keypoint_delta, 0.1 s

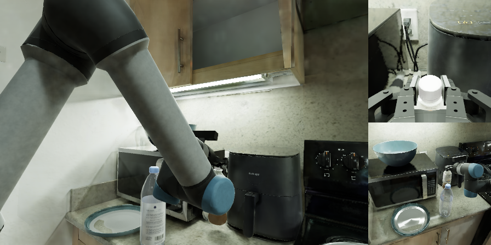R 128 122 736, 53 36 76, 82 0 -57, 27. Camera 368, 0 -5 100, 100 -1 0

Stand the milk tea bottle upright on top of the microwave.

R501497499524499485479499516
